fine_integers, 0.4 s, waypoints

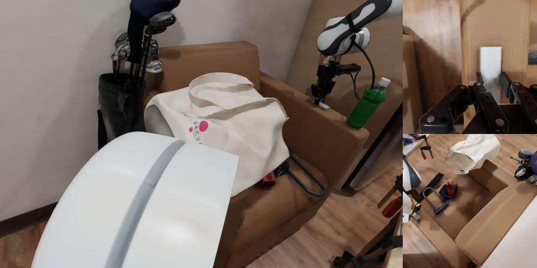R 524 -388 20, -20 5 -98, 27 96 -1, 31. Camera 279 680 482, 53 -60 -60, -70 -71 9
52439,-38774,1953,-3952,-29126,-295,3111

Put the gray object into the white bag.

53663,-34640,8292,-5246,-28896,-2070,42
